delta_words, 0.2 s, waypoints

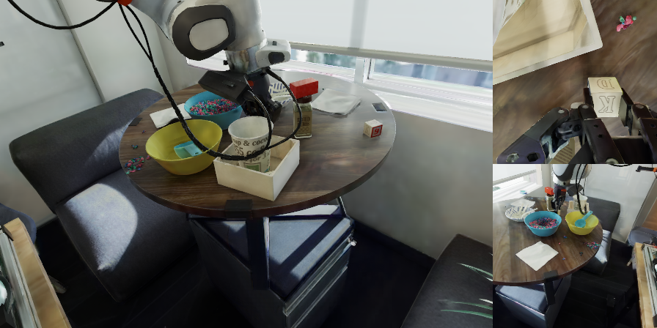R 6 350 618, 12 99 10, -64 0 77, 29. Camera 383, -7 59 80, 99 11 0

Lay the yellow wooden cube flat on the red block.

R up 84 near 3 tipnear 1 cw 4 tipleft 1 close 29
